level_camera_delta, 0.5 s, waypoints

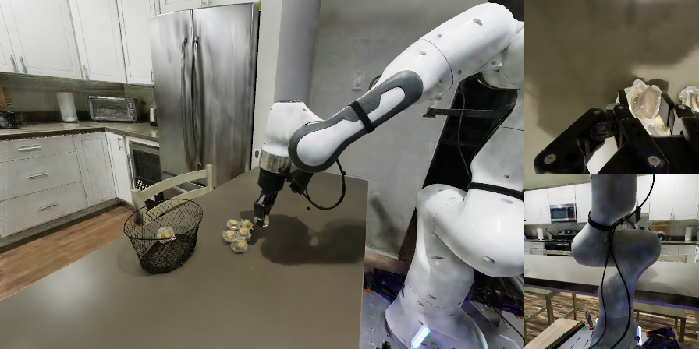R 24 344 563, -12 99 6, -38 1 -92, 35. Camera 408, 2 34 94, 100 -7 0

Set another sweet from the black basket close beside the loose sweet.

R498540500500500499499
